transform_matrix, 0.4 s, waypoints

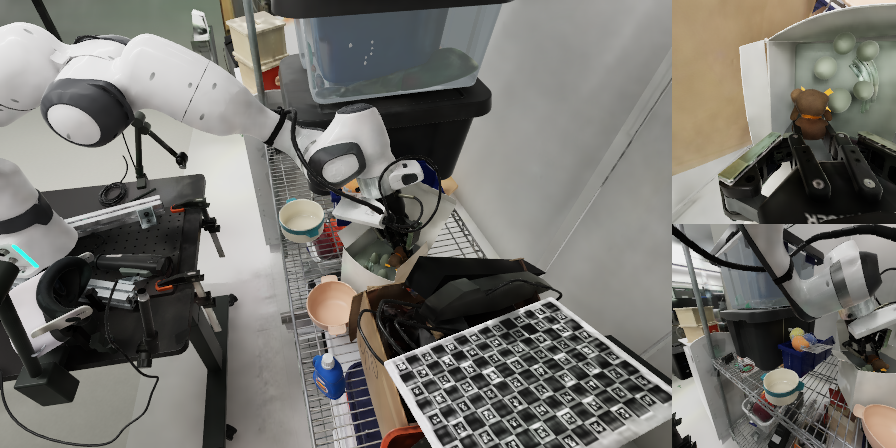R 840 -147 122, 31 -29 -91, -56 72 -42, 28. Camera 613 -675 776, 9 69 -72, 99 -13 0
matrix: -0.768 -0.559 0.311 0.840 -0.637 0.716 -0.286 -0.147 -0.062 -0.418 -0.906 0.122; gripper: 0.028

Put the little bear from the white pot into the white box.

matrix: -0.768 -0.555 0.321 0.849 -0.637 0.719 -0.279 -0.151 -0.076 -0.418 -0.905 0.114; gripper: 0.052
